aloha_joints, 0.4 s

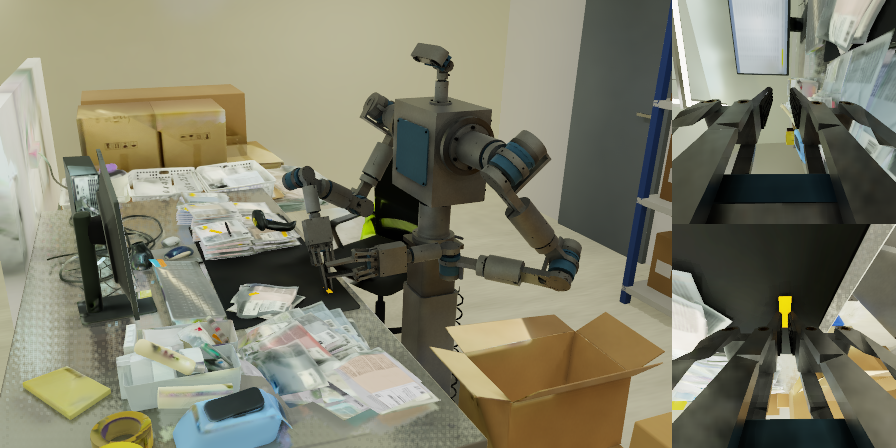R joints 124 -98 -101 -85 28 113 113, 353 -26 25, -3 45 -89, -100 -6 1, 7. L joints -49 -84 146 -120 114 46 4, 416 185 176, 99 -7 -7, -7 1 -100, 24. Camera 953 1672 886, -33 -88 -34, -94 35 0
[-0.859, -1.458, 2.541, -2.094, 1.992, 0.803, 0.062, 0.25, 2.158, -1.714, -1.762, -1.489, 0.488, 1.964, 1.965, 0.08]

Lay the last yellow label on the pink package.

[-0.859, -1.458, 2.541, -2.094, 1.992, 0.803, 0.062, 0.27, 2.356, -1.747, -1.743, -1.359, 0.470, 1.950, 2.143, 0.03]
